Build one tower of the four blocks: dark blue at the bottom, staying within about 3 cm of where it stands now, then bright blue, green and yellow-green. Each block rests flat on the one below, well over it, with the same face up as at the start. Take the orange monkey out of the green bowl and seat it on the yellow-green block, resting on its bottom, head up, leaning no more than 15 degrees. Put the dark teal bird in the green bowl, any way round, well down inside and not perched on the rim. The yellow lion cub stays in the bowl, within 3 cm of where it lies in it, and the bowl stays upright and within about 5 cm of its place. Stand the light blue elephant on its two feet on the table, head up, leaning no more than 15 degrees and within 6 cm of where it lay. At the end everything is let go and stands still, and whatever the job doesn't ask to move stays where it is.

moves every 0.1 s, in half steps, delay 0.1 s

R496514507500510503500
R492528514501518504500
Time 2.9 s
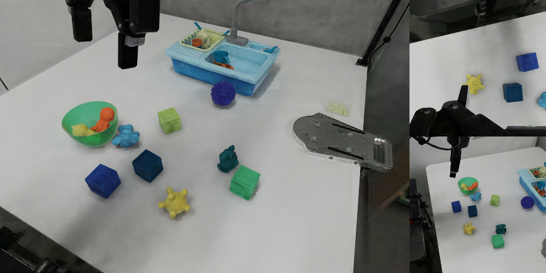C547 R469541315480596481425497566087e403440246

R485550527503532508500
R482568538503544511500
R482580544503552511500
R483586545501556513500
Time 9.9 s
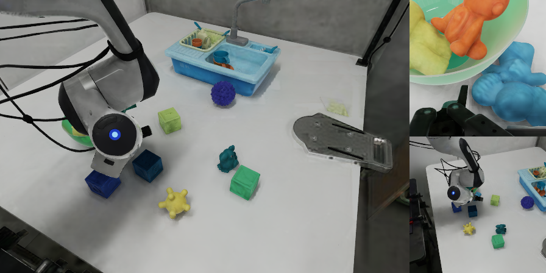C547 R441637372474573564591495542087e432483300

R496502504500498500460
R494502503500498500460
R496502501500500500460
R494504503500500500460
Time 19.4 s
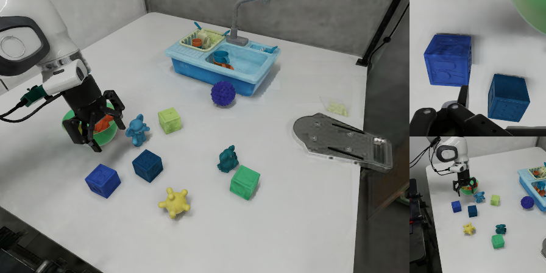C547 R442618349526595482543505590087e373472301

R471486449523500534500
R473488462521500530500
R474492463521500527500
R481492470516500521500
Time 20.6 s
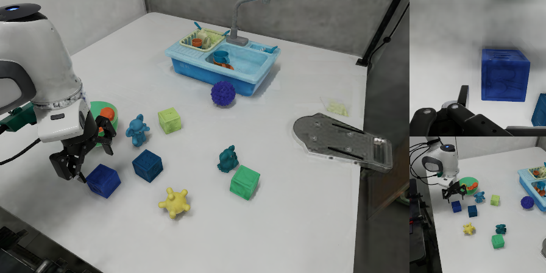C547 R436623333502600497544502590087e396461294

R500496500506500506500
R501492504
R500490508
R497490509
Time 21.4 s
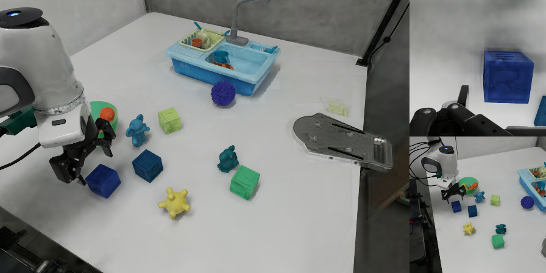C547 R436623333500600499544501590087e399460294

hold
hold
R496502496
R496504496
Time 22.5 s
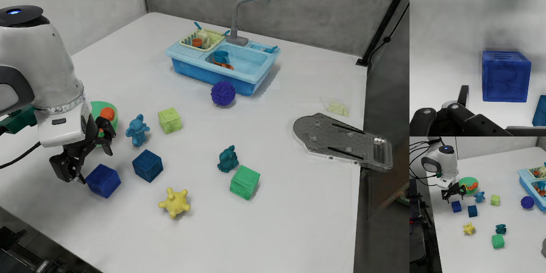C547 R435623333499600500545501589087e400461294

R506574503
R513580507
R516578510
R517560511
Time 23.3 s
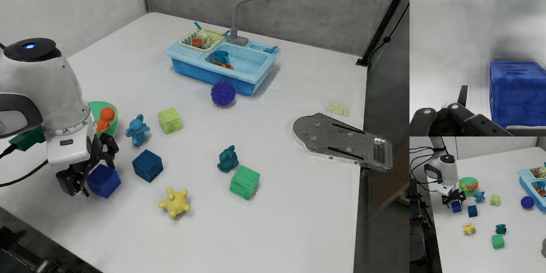C547 R435634332499600499546502589087e405469300

R510514510503500497460
R510514507500500497460
R509514503500500497460
R504510501499500499460
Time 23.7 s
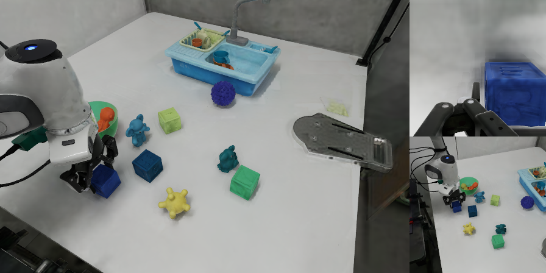C547 R435635333500600500546500589061e406469301

R503504500500500500460
R501502499500500500460
R501502499500500500460
R501502499500500500460
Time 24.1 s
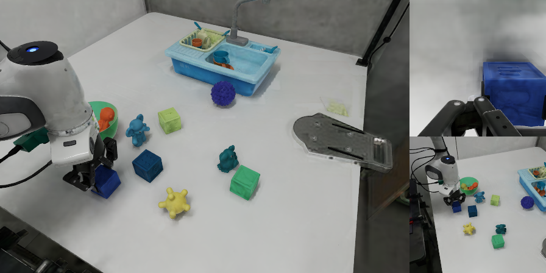C547 R436635333500600500546500589049e405470301

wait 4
R501486499
R501470499
R504444501
R507418501500502500490
R516396507499506501490
R518382510499510504490
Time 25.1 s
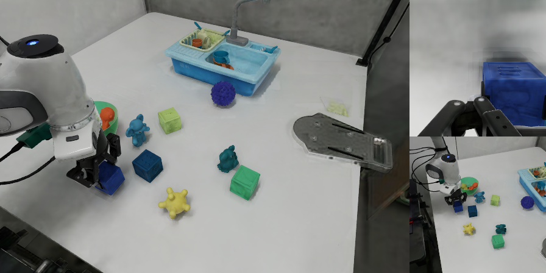C547 R439632335502600500546498589049e403468300

R530390510497512506490
R537406511497514509490
R547430510496514507490
R552450515496512507490
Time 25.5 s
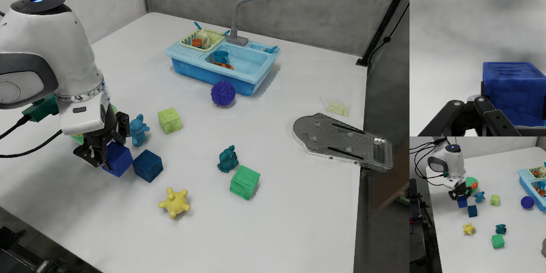C547 R447619339503600501550497587049e399461294

R534466511496510504490
R531482514496508504490
R530492513494508506490
R533500513494508506490
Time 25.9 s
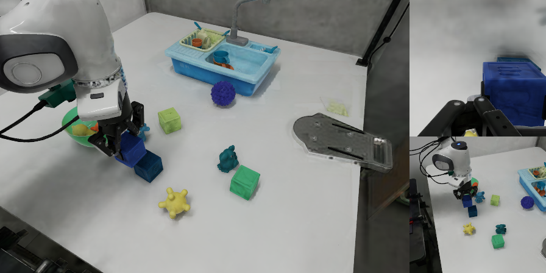C547 R455614343502600502553497585049e401461293

R530502507493508504490
R524508504493506504490
R514512503493506504490
R507514501493504504490
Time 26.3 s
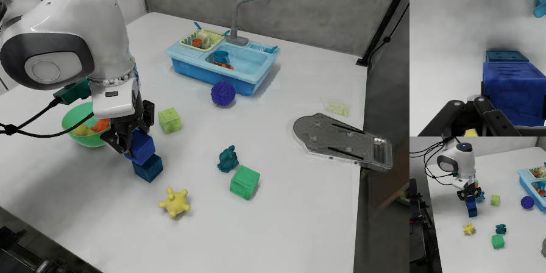C547 R461616344502600502555497583049e403463296

R504514501494504506490
R501512501496504504490
R500512503497504506490
R500510506497504506490
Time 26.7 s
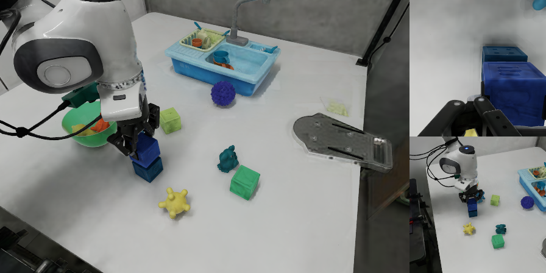C547 R463619344502600501555498583049e404465298

R497506506497504506490
R494502503497504506490
R490498501497504506490
R487496501497504506490
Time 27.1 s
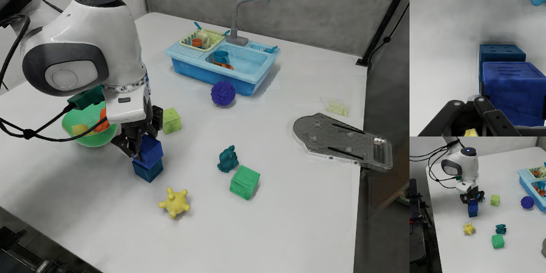C547 R464620345503600500556498583049e405467299

R487494501499504507490
R489492500499504504490
R493492499
R494492497
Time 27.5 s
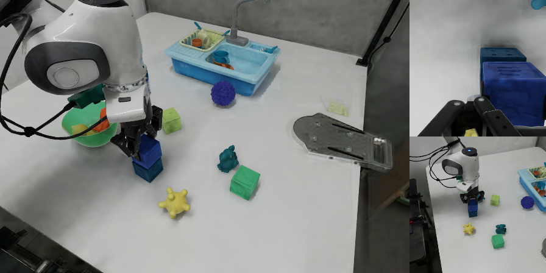C547 R463620345501600500557500582049e405467299

R497492497
R497492497
R497492497
R499494496
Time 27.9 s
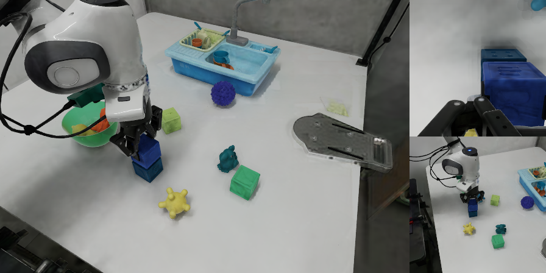C547 R462620346500600499557500582049e405467299

R499496496
R499498493
R499500493
R499500493
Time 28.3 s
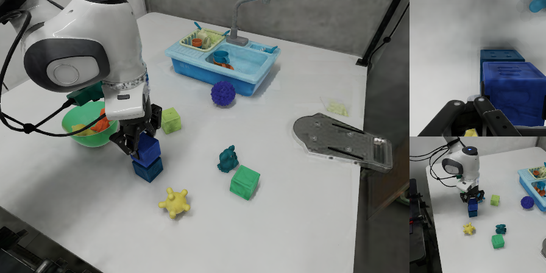C547 R462619346500600500557500582049e405466299

R501500496
hold
hold
hold
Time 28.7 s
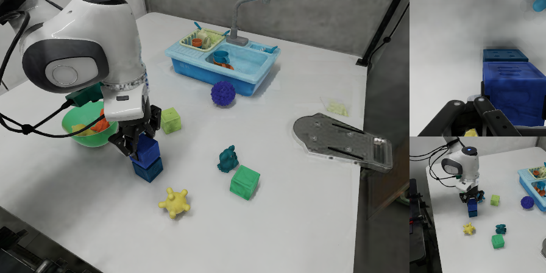C547 R462619345500600499557501582049e405466298

R501510501
R501520501
R501520501
R501518504
R503518506
R503518506
R503518506501500499530
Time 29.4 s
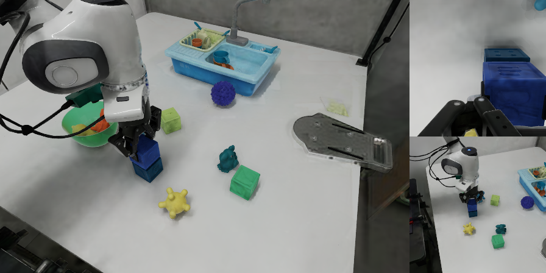C547 R462620344500600499557501582049e405466298

R503518506501500499530
R504516507501500499530
R506512508501500499524
R507508510501500499515
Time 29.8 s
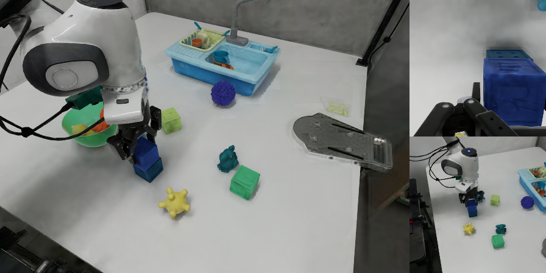C547 R462621344500600499557501582074e406467299

R506504508501500499506
R504502507
hold
hold
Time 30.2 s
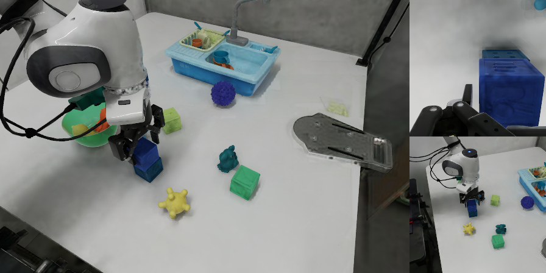C547 R463622345500600499558500582080e406468300

hold
hold
hold
hold
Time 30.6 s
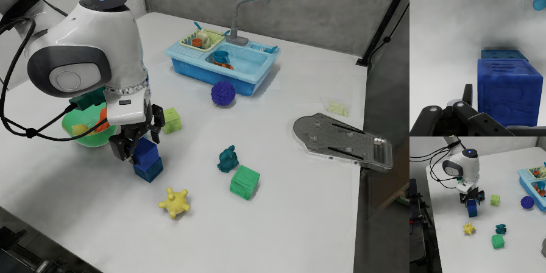C547 R463622346500600500557500582080e406467299

R499482499
R499468499
R501440499
R501416496
R521418487
R537428474
R555450464497500506500
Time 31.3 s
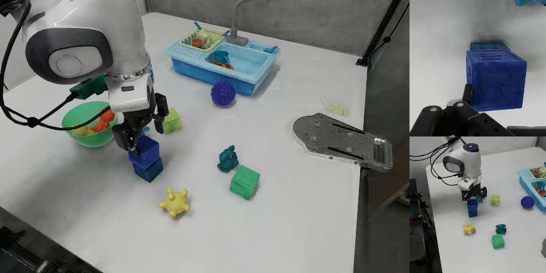C547 R468613348502600502557497582080e405465297

R568468460494500506500
R575482461494498506500
R580488467494496506500
R583494473496496504500
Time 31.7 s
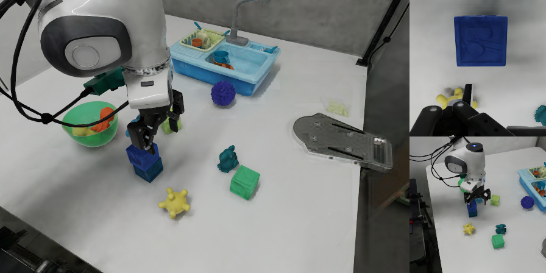C547 R479610343502600502557497582080e410463295

R585502474494496503500
R586510475493496504500
R585514477493496504500
R586518478493496504500
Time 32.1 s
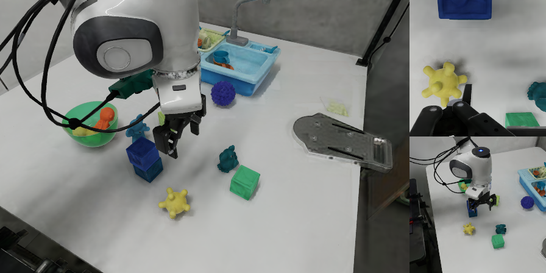C547 R492610339502600502557497582080e416466295

R586518481493496504500
R585522483493496504500
R583524484493496504500
R583526484496496504500
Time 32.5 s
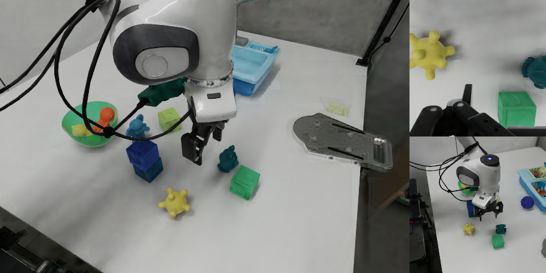C547 R503611337502600502556498583080e422470296

R582528483496496504500
R558522487496496504500
R551524491494496506500
R542522494494496506500
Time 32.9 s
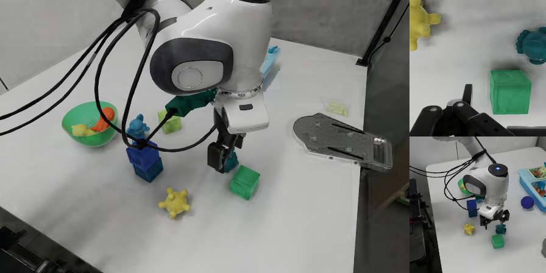C547 R516615334502600502556498583080e430476297

R540522497496496504500
R533518496496496504500
R525520494496498504500
R518520496496498504500
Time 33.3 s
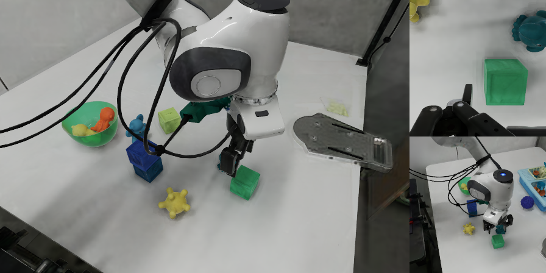C547 R521618333502600501555498584080e433481297

R514520497496498504500
R511520497497498506500
R511518497497498506500
R511516497497498506500
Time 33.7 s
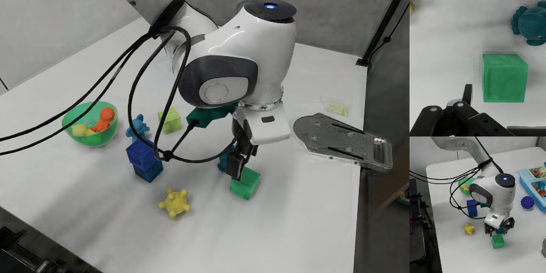C547 R524620333502600501555498584080e435483298

R511516497497498506500
R507512499497498506500
R501508499497498506500
R499504499497498506500
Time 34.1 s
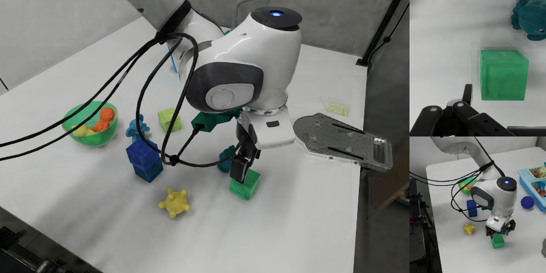C547 R526622332502600501555498584080e437485298

R497502500497498506500
R496500499497500506500
R496500499497500506500
hold
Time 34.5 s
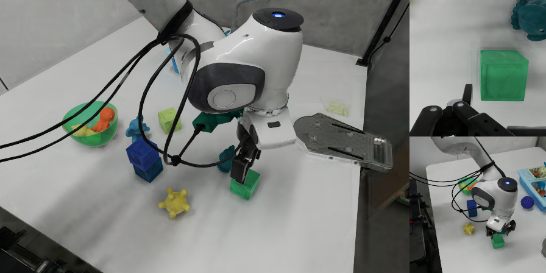C547 R525622332501600501554499584080e437486298

hold
hold
hold
hold
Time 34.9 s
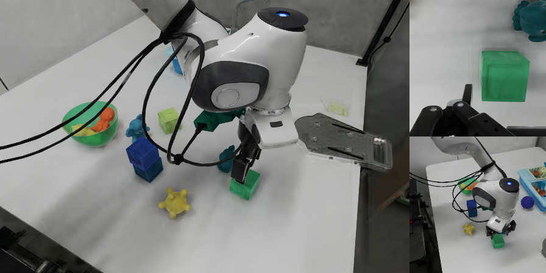C547 R525622332499600500554500584080e438486297

hold
hold
R499518501
R500538500
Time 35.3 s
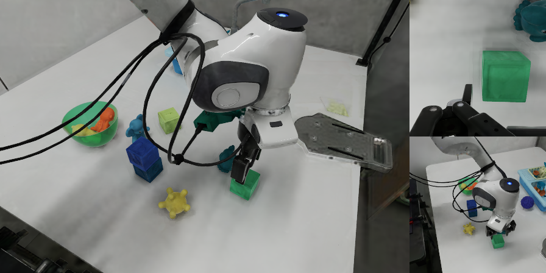C547 R525623332499600500554501584080e438487298

R500558500
R504570499
R508568500
R513562504503502494500
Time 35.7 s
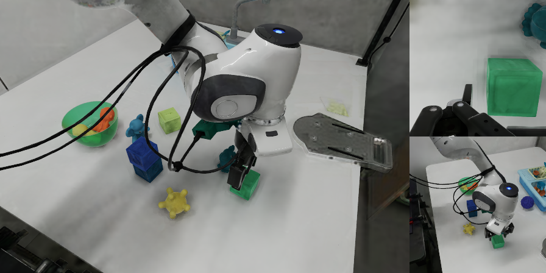C547 R523631331497600498554503584080e440491298

R513542507503504494500
R513524510504504493500
R513508510504502493500
R513500510506502494500
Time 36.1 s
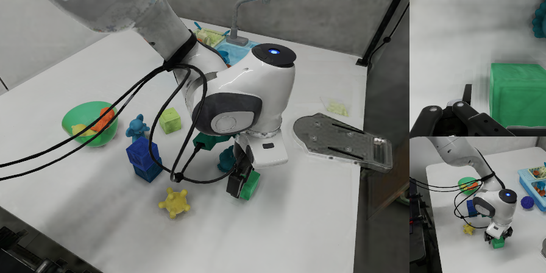C547 R524636331498600497554503584080e441495299

R510498507506502494460
R509500506504502496460
R504500504504502496460
R501502501503500497460
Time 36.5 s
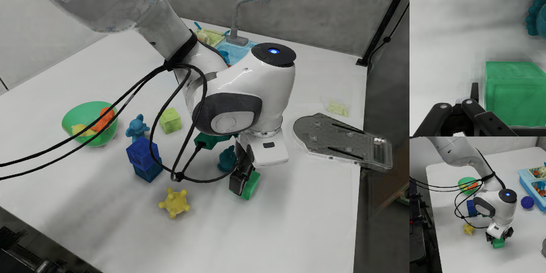C547 R525636332499600499555501583058e441495299

R500502500501500499460
R499502499500498500460
R499502499500498500460
R499502499500498500460
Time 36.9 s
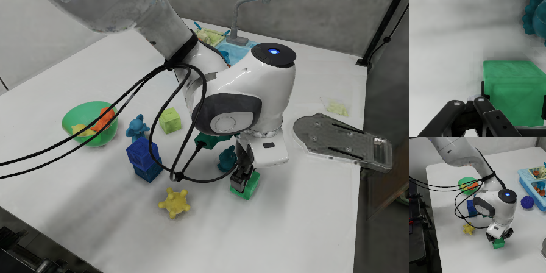C547 R525636332500600499556501583049e441495299

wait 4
R499486499
R499468499
R496442499
R494416497
R470394499
R442384499
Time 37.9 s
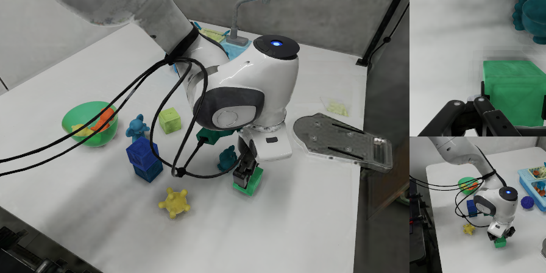C547 R528629334502600501556498583049e439491299

R412392498496498504490
R394404496494500506490
R384420492493502507490
R384432487492502506490
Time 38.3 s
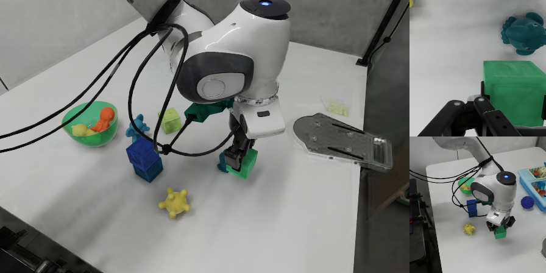C547 R519617338502600503555497583049e432481298

R387438487493502504490
R390442487494502503490
R392446487
R394448488
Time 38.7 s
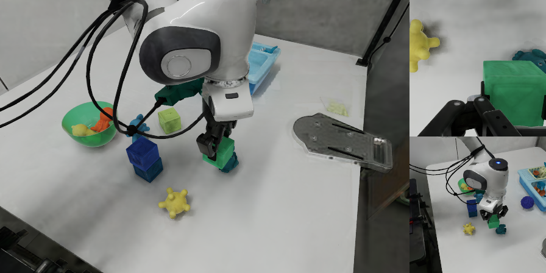C547 R504612340500600502556498583049e424472297

R394450488
R394454491
R394456491
R394460491
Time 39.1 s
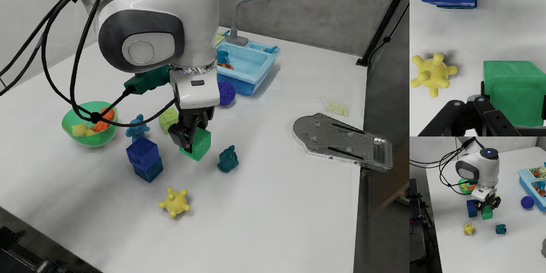C547 R491608343500600501556499583049e416466295

R395464492
R397466491
R424470486
R432476483
